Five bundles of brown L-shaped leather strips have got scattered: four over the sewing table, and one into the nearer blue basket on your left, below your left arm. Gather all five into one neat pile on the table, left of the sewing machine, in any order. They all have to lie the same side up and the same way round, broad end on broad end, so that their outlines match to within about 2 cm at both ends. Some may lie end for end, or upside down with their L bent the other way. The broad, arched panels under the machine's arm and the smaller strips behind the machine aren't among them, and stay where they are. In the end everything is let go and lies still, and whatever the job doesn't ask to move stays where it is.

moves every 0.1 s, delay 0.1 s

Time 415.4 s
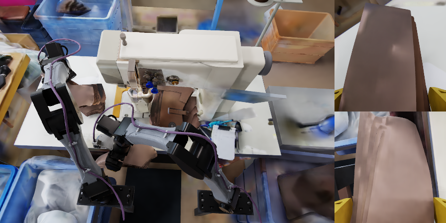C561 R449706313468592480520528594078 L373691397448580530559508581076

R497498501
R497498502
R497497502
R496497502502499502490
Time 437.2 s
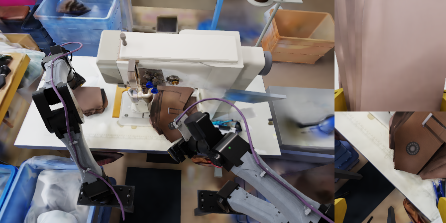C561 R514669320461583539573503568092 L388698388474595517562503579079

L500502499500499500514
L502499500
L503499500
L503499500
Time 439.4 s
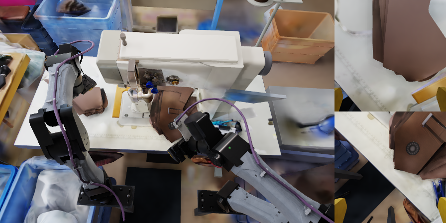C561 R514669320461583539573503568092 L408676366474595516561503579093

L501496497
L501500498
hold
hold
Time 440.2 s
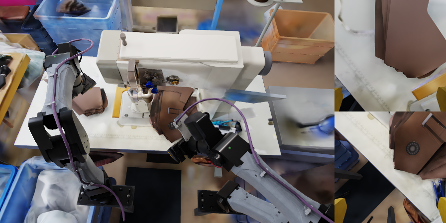C561 R514669320461583539573503568092 L409674365474595517561503579093

hold
hold
hold
hold
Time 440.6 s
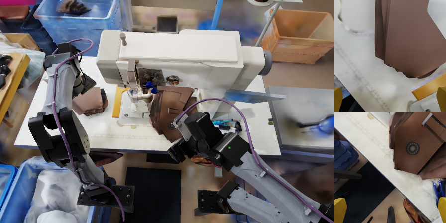C561 R514669320461583539573503568092 L409674365474595517561503579093

hold
hold
hold
hold
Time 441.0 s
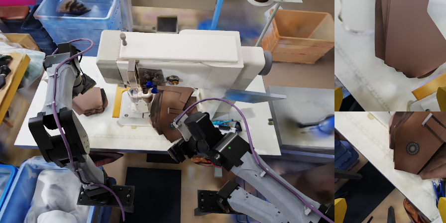C561 R514669320461583539573503568092 L409674365474595517561503579093

done
